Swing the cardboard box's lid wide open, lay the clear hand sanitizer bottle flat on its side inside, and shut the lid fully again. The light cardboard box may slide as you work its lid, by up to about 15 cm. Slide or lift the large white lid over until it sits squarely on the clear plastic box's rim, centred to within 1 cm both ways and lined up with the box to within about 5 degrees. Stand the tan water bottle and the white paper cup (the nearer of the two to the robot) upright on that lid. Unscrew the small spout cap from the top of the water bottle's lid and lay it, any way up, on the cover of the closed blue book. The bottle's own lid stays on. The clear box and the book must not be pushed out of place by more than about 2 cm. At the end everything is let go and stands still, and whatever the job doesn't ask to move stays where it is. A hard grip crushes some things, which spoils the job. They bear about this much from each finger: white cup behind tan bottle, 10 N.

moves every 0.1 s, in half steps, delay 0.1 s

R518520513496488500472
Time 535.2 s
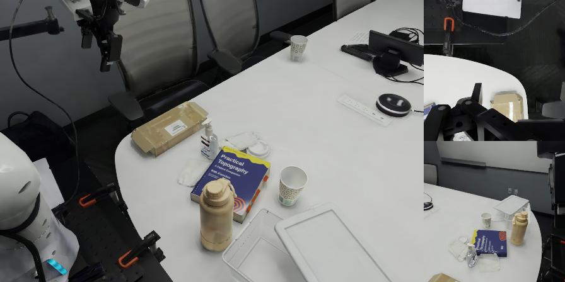C546 R426601420464593500441477577088e388512321

R535540525492476497472
R546550533489470496475
R557560545487464496485
R563564553487460496494
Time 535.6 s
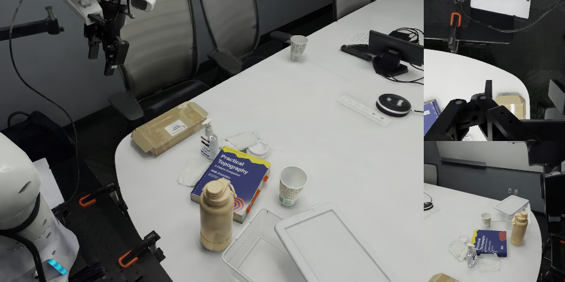C546 R429606421465593494434480572063e392511327

R560558552487462497500
R562558556487462497500
R565560557487460496500
R561554554487462496500
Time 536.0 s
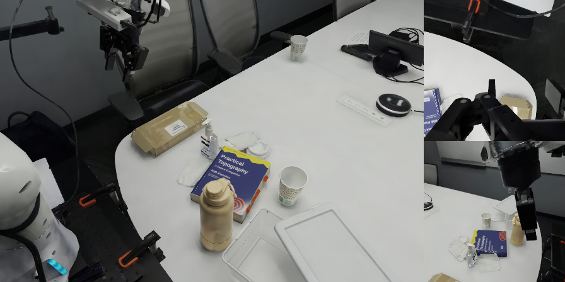C546 R437615426469593482422486561060e403510340

R562556556487462496500
R563558558487460496500
R559552553489462496500
R561556554487462497500
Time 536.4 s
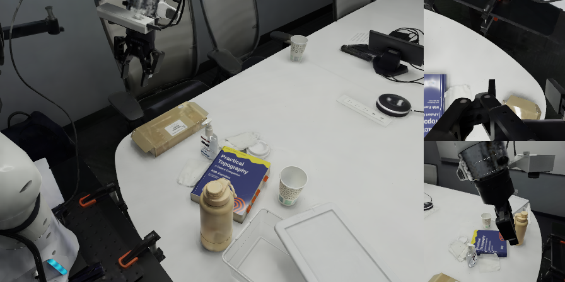C546 R445624432475592470412491547060e413513354

R564558555487460497500
R559552551487464497500
R560554552487462497500
R562554551486460498500
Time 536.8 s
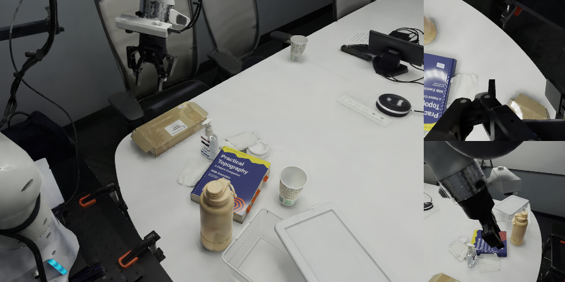C546 R453633438483591462405495531060e421518365

R558548547486462498500
R560550548483462497500
R563552549483462497500
R559548546485464497500
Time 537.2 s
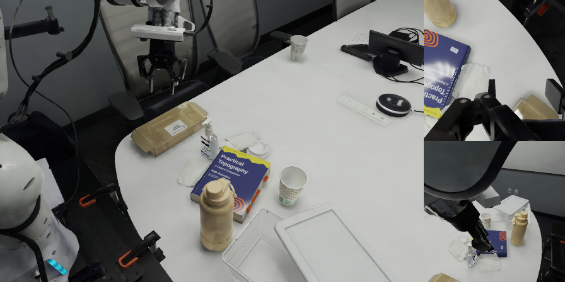C546 R460642444492589454401498514060e427525376

R561552550485464497500
R566554550483462497500
R562548547485464497500
R565550548483464497500
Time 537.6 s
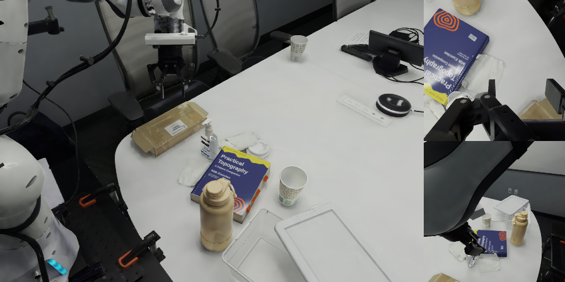C546 R468651450502586448400500496060e432534386

R567552549482462496500
R564546546485464497500
R566550550484464495500
R565548548484464495500
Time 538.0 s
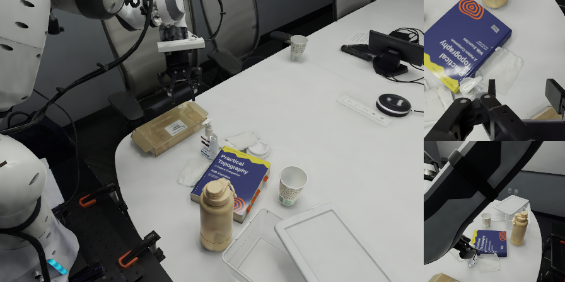C546 R476660455513582444402501478060e434544394

R562544547484466495500
R548530536487476497500
R543524532489478496500
R541516528489480496500
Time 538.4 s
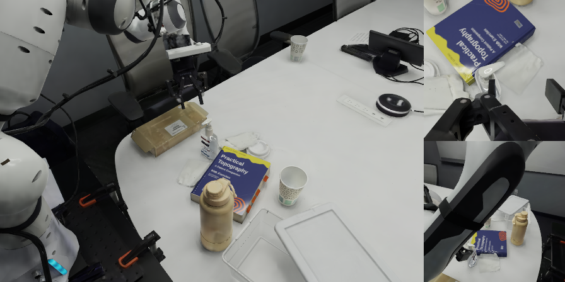C546 R482668460522579443407501464060e435554400

R539512527491482496500
R535510525491484496500
R531508522492486497500
R528506519492486497500
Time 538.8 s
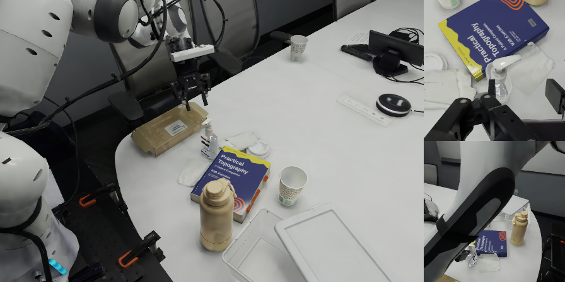C546 R486671463527577443410500457060e435559403

R527504518494488496500
R526504516494488496500
R524502517494488496500
R522500513494490496500
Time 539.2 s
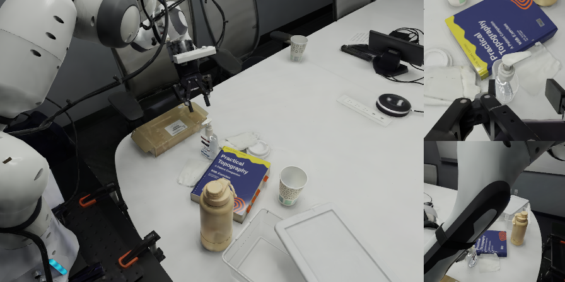C546 R488674464530576443412500453060e435563404

R520496512495492496500
R516494510495494496500
R513490509496494497500
R513490507496496497500
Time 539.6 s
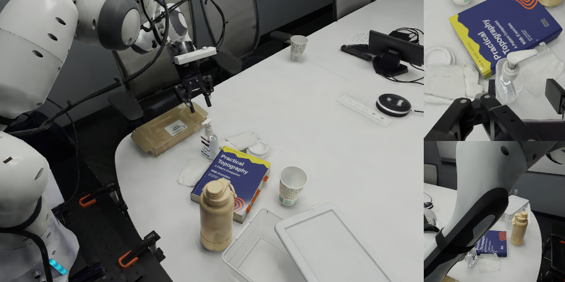C546 R489675465532576443413500451060e435564405

R513490507496496497500
R512492505
R506496504
hold
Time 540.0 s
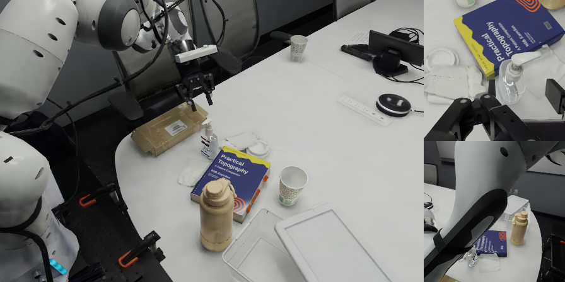C546 R490674466533575442413500450060e434565406

hold
hold
hold
hold
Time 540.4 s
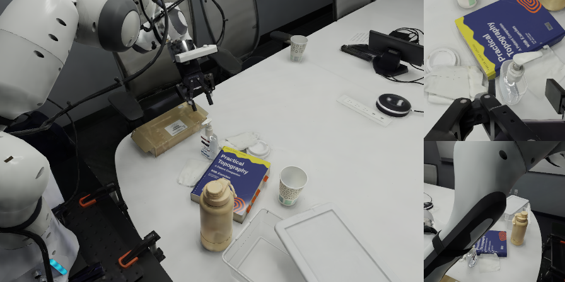C546 R491674466534574442414500450060e434566406

hold
R503522485
R506544472
R511564461
R513578455
R518578452
R520574452506502499500
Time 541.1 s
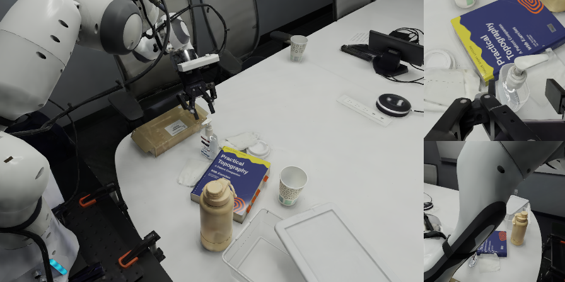C546 R493681461534573440414498449060e435568406

R516556461506504499500
R510542470508504498500
R503528480508504498500
R500520487508504498500
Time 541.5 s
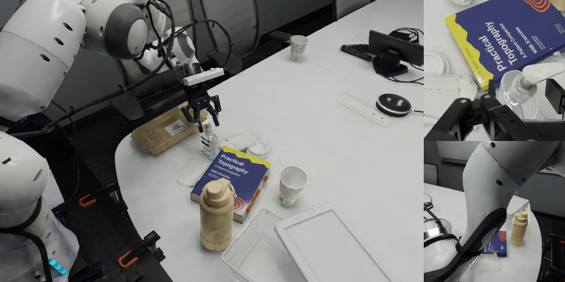C546 R496689455534572440414497448060e438570406

R497516490508504498500
R496514493508504498500
R497512495508504498460
R497512495508504498460
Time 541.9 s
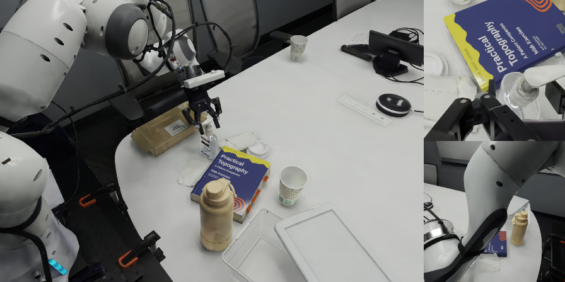C546 R496690454534572440414497448058e438570405

R495510496508504498460
R495508494506504499460
R495502494504502500462
R495496498503502501471
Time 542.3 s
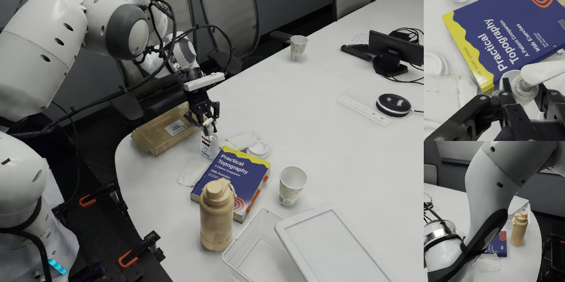C546 R496692454534573441414499449028e439569405

R495496498503500501473
R495496498501500502473
R495496498501500502473
R496496500
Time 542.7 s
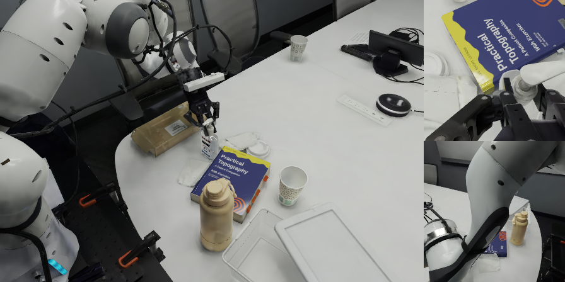C546 R496692454534574442414500449027e439569405

hold
hold
hold
R498476501
R495454503
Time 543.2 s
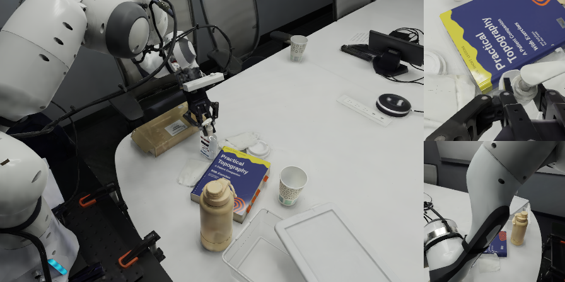C546 R496692454534574442414500449027e439567404

R490434503
R486422503
R483418497
R479418495
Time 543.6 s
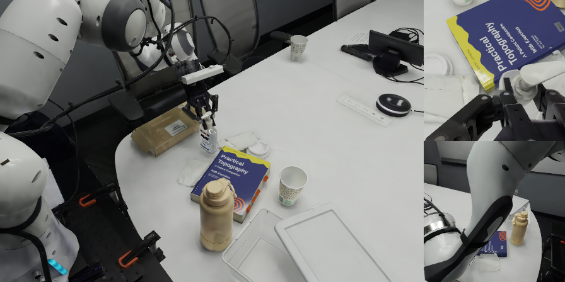C546 R495684456534575444414501449027e438563403

R482442491
R486464489495502503490
R487484488495502503490
R489496488493502504490
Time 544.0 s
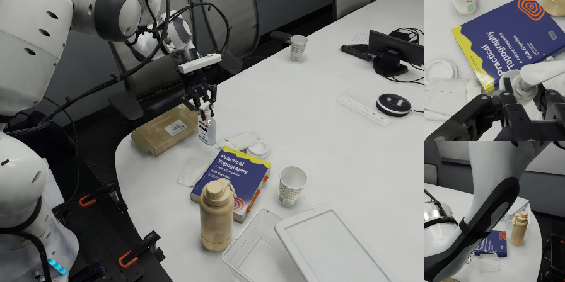C546 R494676456535575444414503449027e437557401

R490498489495502503490
R492496493495502503490
R492496497
R494496501
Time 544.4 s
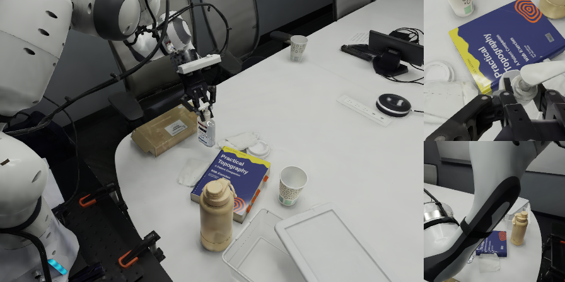C546 R493676455535574443414501450027e437557401

R497496504
R502496504
R506496504
R506498504
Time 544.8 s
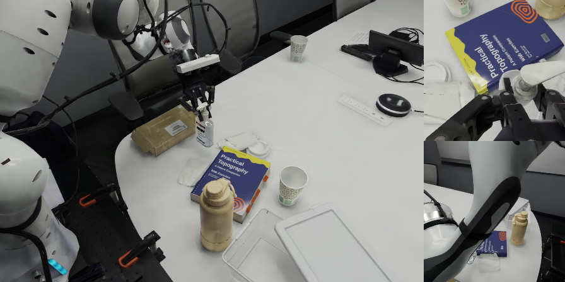C546 R492676455534574442413500450027e436557401

R505500502
hold
hold
R498504501
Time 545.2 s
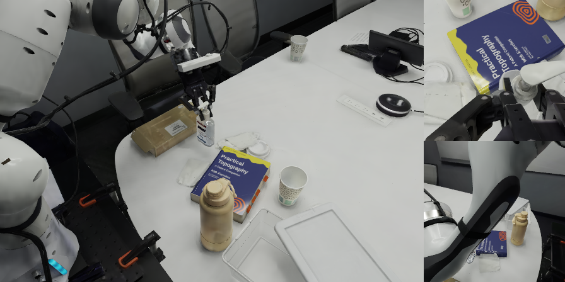C546 R493675455534574442414500450027e436557401

R498504501
R498504501
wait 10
R487500475500490500490
R473500451500482500490
R462498430500474500490
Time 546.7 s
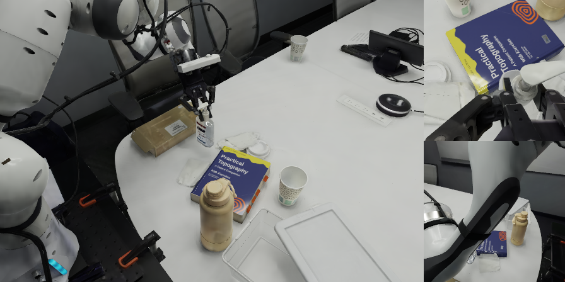C546 R492676454534574442414499449027e436556401

R456490413502466499490
R450482402504464498490
R448476398505464497490
R446476395505464497490
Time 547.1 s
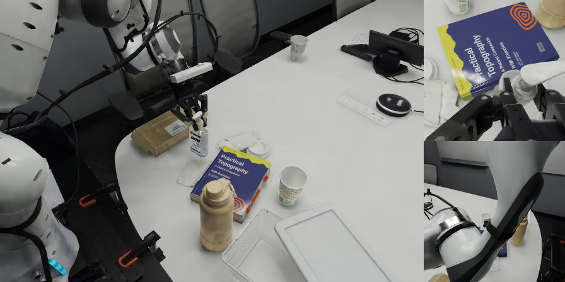C546 R487678445540573445422497438027e434548397

R443476392507466496490
R442478395507466496490
R442480395508466498490
R440482396508466498490
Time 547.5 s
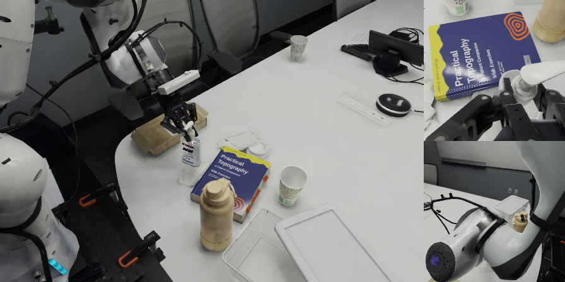C546 R481678432549573452433497426027e430537390

R442482399508466498490
R442484399509466500490
R440486400509464500490
R442488404507466501490
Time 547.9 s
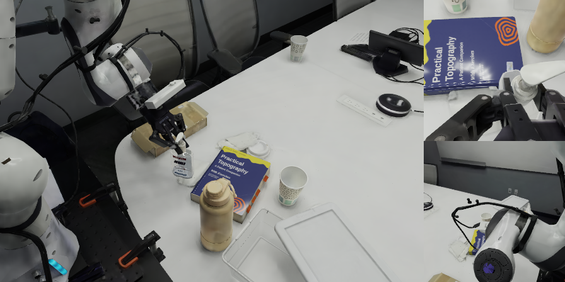C546 R474678420556573461446497416027e426529383

R447508417507474501490
R452528432508480503490
R464552456508486503490
R475568472508492503490
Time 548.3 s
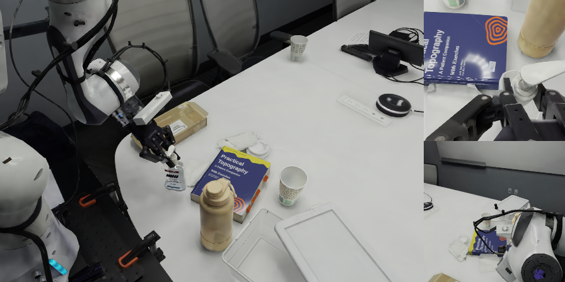C546 R469680409561573468457497410027e424526379

R481566485506496504490
R483560493506496504490
R487546500506496504490
R487536502506496504490
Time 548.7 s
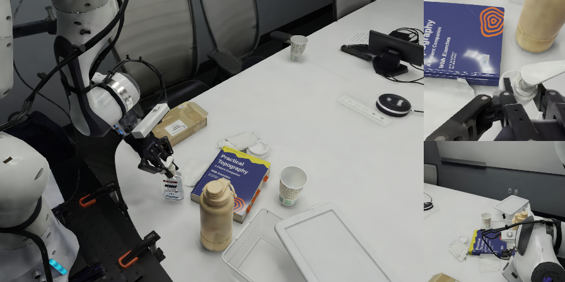C546 R467687406562573470458498409027e426530383

R487526502506498504490
R487520502506498504490
R487514500506498504533
R487512500506498504533
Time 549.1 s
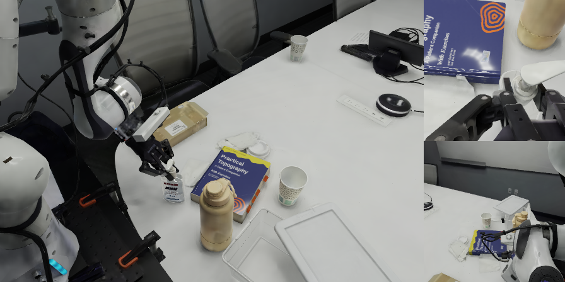C546 R468690406562573470458498409027e427532385

R486510498506498504532
R486510498506498504525
R487508496505498502516
R489506492504498503507
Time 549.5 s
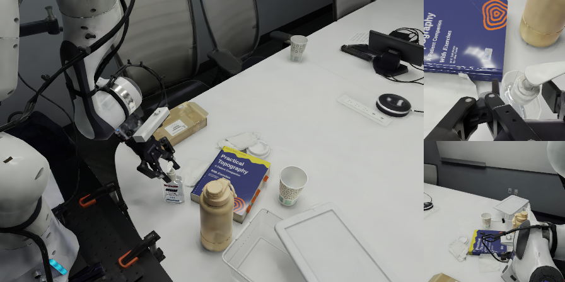C546 R467691407561573471459499409056e427532386

R492502493
R495500496
R499496498
R500496500
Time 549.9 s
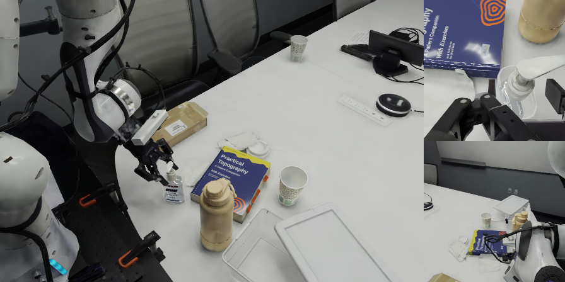C546 R466692406561574472459500409060e427532386

R501494502
R501494502
R501494502
R488476506
R475456513
R459438516
R448424517
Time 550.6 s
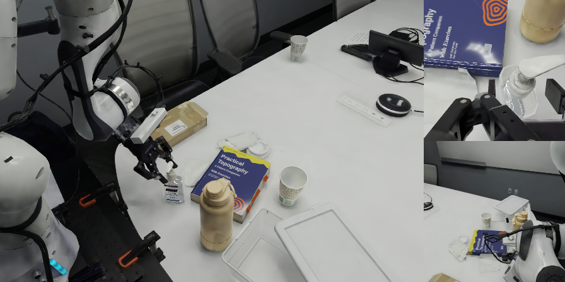C546 R465691407561575473460501409060e427531385

R443406516
R442392514493500499500
R460414505492500497500
R478442496492498497500
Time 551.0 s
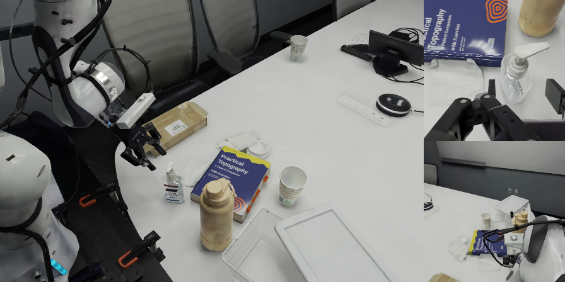C546 R456679413561576475459503409060e420524378

R492468484491500500500
R496486479489502501500
R498492483489502501500
R500494487491502500500
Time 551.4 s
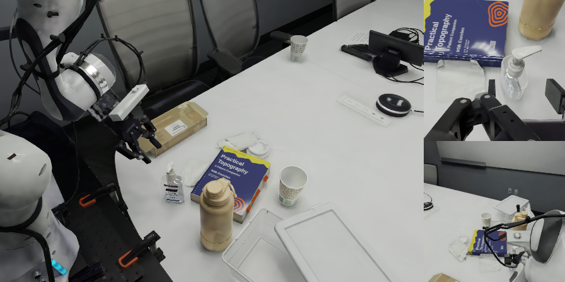C546 R454675413562575476460503409060e417521374

R498494492494500501500
R498496496
hold
hold
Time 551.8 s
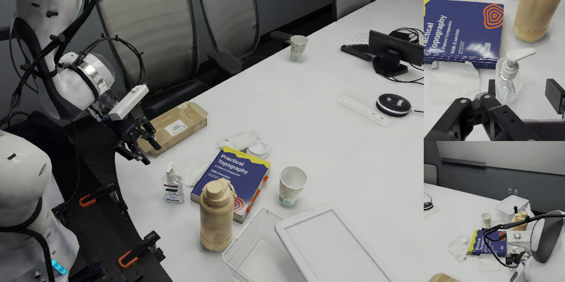C546 R454674411561574473460500409060e416521373

hold
hold
hold
hold
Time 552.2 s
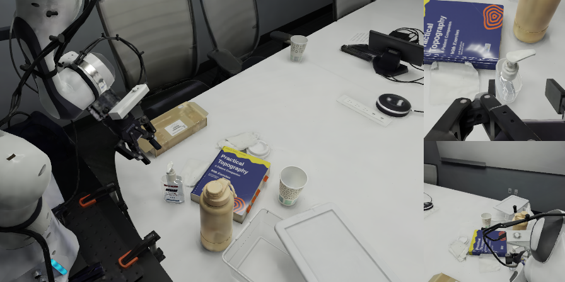C546 R454674411561574473459500409060e417520373

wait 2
R496506506e504504507
R490522521499498503500e514516524
R476546541501498506500e533536546
R456578567501498511500e556562575
R429612594505500518500e584592599
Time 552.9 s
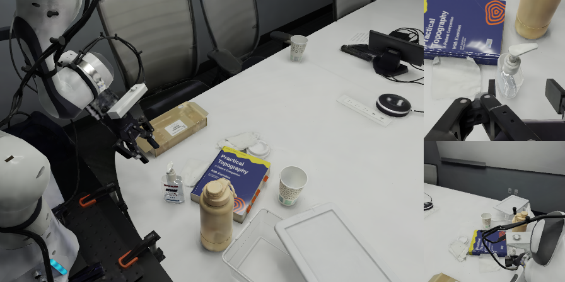C546 R452675414560576474461500408060e418522375

R400638621509504527500e612624609
R371652644515512535500e636652608
R352646667524522544500e651676594
R392614627519520533500e620644569
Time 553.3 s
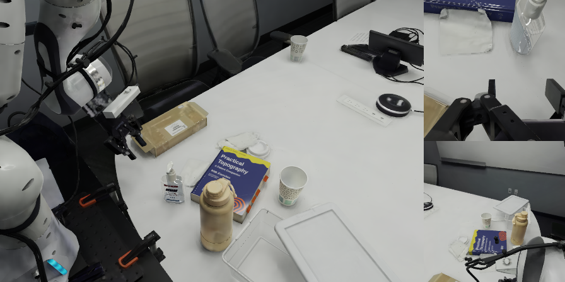C546 R437688430550584478462498408060e429533384

R390592641524530537500e623654547
R393564660529538544500e624662527
R392534689536548549500e628672509
R419508698537554551500e621674495
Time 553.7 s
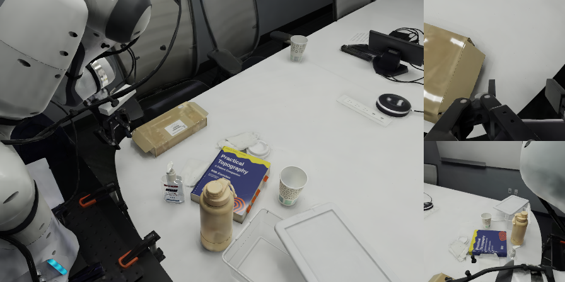C546 R420696451530594485451501413060e446550390

R451496682533556546500e607668486
R476496647527552540500e586650483
R486508601517542529500e559622488
R483522556508528521500e533590499
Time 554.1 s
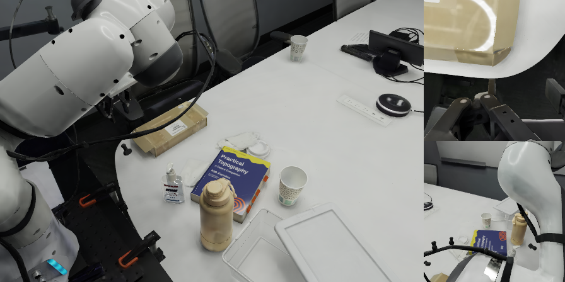C546 R415689477507600498433503426060e460565387

R477532525503516510500
R474534511500510504500
R476532506500508500500
R482528505499506498500
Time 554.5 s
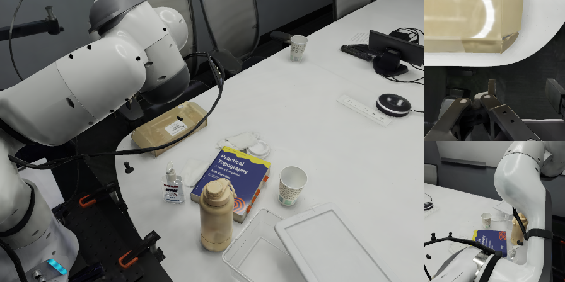C546 R415689481499600500428499431060e464573385

R485528505499506498500
R487526505
R489520505
R496512505
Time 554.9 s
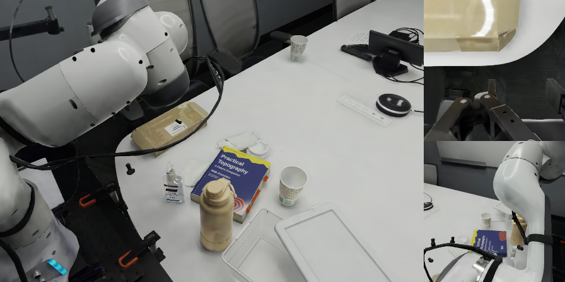C546 R413691481499600500426499433060e464575386

R501506502
R507502501
R506498499
R505498497
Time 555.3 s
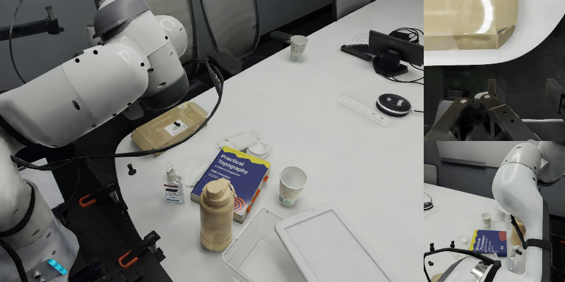C546 R412693482499600499425499433060e463577387

R503498496
R503498496
R501496497
R501496497
R501496497
R501496497
R501496497
R501496497
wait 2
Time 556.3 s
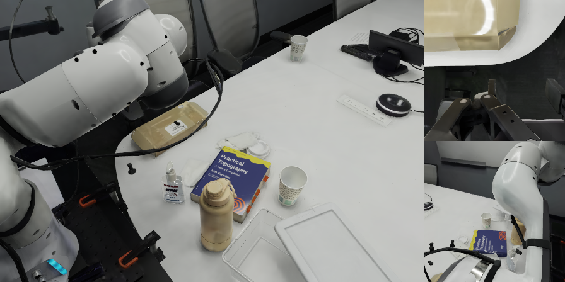C546 R412693482500600499426499433060e463576387

hold
hold
hold
hold
R498530501501500502528
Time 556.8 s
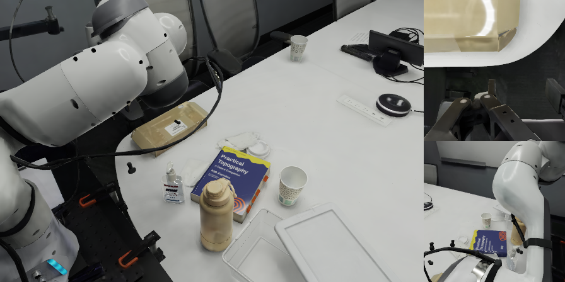C546 R413692482500600499426500433060e463576387

R498560501500500500528
R498556501500500500525
R496572506501500502516
R491582513504500503508
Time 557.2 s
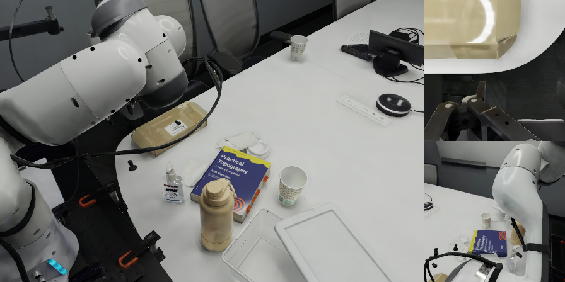C546 R413698480501600499426500432084e463577388

R491596513
R488606513
R488594508
R492580506500504504500
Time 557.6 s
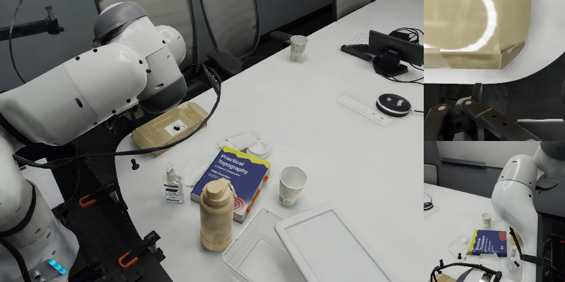C546 R414709479502600499428501431088e462582390

R496554502
R504534498
R506520490502498504500
R510514479502492504500
